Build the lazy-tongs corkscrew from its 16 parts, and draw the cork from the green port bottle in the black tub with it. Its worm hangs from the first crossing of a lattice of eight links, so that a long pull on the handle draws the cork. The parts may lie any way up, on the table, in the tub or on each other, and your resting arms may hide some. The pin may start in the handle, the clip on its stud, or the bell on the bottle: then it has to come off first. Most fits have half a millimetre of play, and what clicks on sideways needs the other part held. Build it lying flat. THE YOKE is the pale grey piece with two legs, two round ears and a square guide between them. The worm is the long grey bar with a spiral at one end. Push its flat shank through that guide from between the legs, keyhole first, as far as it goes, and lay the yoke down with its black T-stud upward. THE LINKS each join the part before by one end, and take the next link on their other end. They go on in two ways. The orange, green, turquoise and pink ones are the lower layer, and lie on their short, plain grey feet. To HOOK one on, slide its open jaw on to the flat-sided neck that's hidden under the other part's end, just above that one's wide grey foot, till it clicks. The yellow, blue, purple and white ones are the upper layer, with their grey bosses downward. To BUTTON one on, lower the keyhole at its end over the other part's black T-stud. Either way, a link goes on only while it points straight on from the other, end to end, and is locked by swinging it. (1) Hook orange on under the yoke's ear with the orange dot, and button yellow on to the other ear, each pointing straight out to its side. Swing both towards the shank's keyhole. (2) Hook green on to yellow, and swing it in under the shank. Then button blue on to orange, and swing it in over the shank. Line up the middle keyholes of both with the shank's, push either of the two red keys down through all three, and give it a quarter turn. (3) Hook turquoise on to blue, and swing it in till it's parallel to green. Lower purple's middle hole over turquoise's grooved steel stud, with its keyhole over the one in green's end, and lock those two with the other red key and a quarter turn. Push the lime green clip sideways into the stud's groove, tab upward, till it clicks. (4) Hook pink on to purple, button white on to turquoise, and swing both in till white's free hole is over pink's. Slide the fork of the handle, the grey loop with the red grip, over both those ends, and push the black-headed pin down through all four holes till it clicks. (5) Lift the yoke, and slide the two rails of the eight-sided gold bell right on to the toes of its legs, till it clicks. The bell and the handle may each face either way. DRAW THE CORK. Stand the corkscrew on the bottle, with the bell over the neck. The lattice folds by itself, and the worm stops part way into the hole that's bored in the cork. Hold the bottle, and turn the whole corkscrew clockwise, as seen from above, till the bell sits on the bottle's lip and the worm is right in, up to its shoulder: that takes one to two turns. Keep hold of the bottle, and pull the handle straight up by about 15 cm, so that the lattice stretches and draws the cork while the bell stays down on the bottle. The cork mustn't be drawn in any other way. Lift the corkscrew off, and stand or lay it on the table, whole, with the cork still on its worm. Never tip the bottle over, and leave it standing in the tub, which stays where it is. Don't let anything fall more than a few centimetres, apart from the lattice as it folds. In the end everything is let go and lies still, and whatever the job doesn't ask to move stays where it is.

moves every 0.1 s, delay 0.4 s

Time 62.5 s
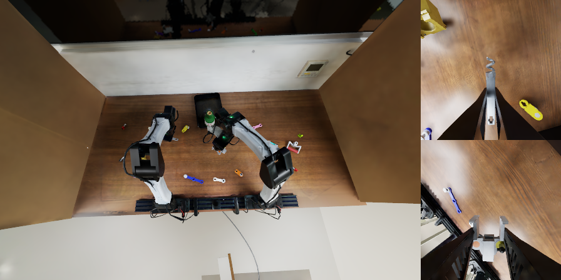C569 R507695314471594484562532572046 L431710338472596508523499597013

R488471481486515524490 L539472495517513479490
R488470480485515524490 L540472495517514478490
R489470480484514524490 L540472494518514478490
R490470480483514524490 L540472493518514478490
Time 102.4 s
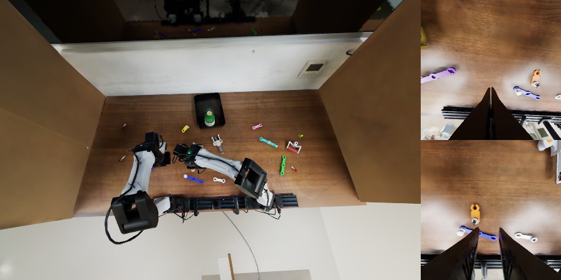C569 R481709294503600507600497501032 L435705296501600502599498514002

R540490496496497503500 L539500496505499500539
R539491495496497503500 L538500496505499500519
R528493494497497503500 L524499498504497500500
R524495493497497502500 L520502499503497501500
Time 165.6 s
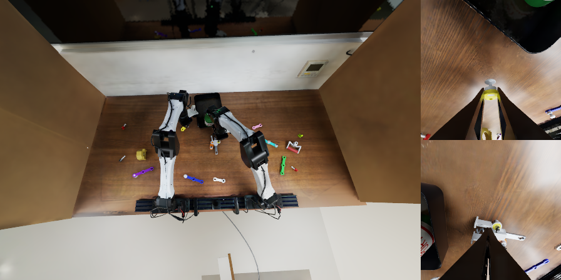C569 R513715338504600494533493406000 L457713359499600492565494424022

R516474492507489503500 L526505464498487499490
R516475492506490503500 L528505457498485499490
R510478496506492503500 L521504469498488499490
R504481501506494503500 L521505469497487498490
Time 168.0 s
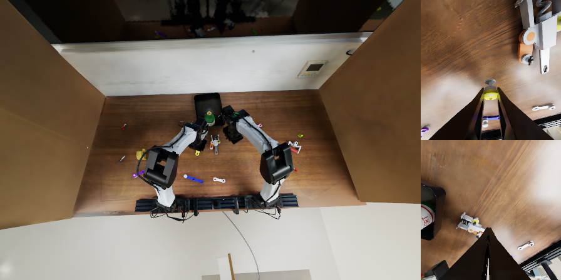C569 R526702329500600500553500415000 L479717320504600495594494466022

L503517488494500501490
L503517488495500501490
L503517488495500501490
L502517488494500501490
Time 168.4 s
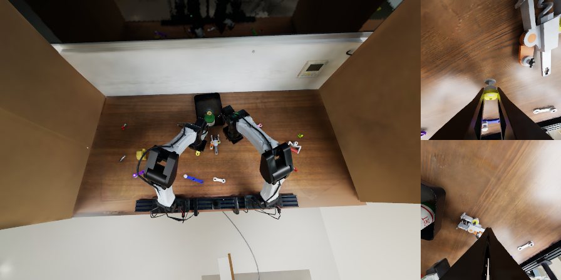C569 R526702329500600500553500415000 L479718320505600497594494466022

L501515489495500501490
L500511493496500500490
L501505496
L501502499
hold
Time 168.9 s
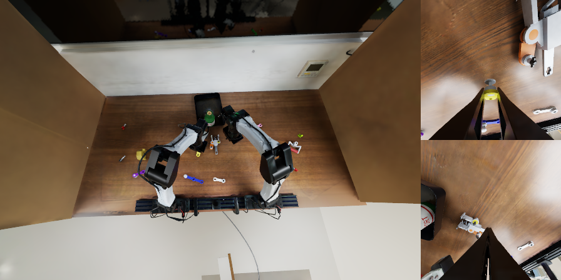C569 R526702329500600500553500415000 L479720319504600495594494466022

hold
L500501500500500500514
L500501500500500500510
L500500500500500500508
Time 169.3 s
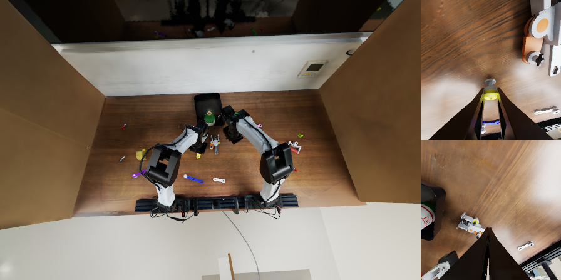C569 R526702329500600500553500415000 L480722317505600492594493466022

hold
hold
hold
hold
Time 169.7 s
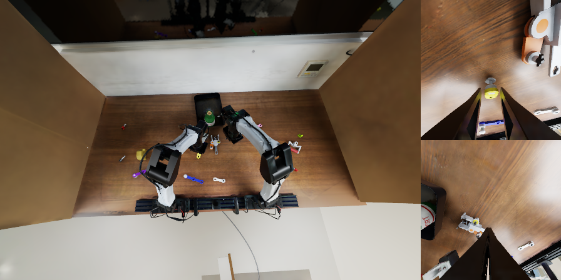C569 R526702329500600500553500415000 L480722317505600492594493466032

hold
R497501499500495500500 L500492500
R493501497501490499500 L500484500
R491501496501483498500 L500471501
R489502495501478497500 L502459506
R487502494501475497500 L506448513506500498500
R488502495501473496500 L507442515509500497500
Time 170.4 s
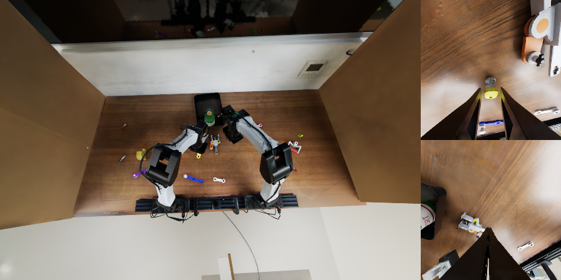C569 R526702329500600500554500416000 L479722317504600491594493466032

R488503495501472496500 L492454512510496497500
R488503495501472496500 L476468507509492498500
R491503497500480497500 L477479503506493499500
R492504498500482497500 L468486497504491500500
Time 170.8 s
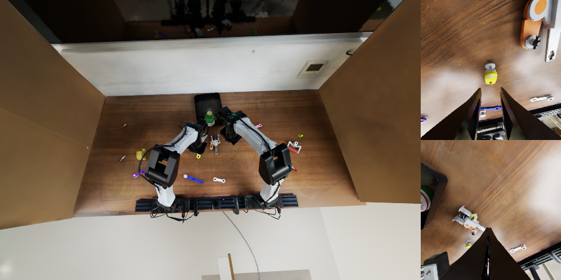C569 R523702328502600501570499428000 L478715314502599485594493466032

R492504498500483497500 L463489493504490501500
R491504496500482497500 L456487492505488501500
R490504496500481497500 L455486495506488501500
R491504496500481497500 L455487495506489502500
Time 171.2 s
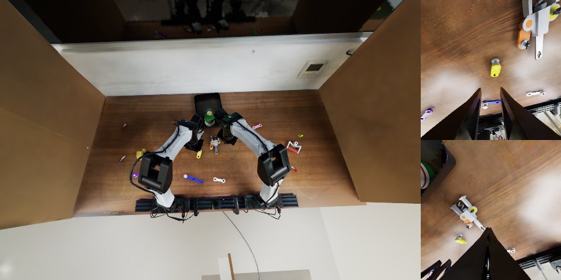C569 R520702327504600503585498447000 L474708315504599490596493471032

R491504497500481497500 L455489494506490502500
R490504497500480497500 L454489493506490503500
R490504497500480496500 L454489493506491503500
R490504497500480496500 L454489493506491503500
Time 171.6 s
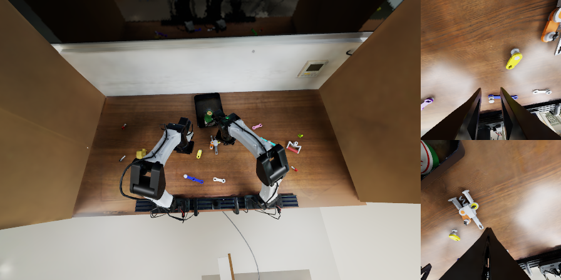C569 R518702326506600504592496462000 L461707311505599490599493486032

R490504497500481496500 L453489493505492504500
R491504496500481497500 L453490492505492504500
R491504496500481497500 L453490491505492504500
R491504496500481496500 L453490490505492504500
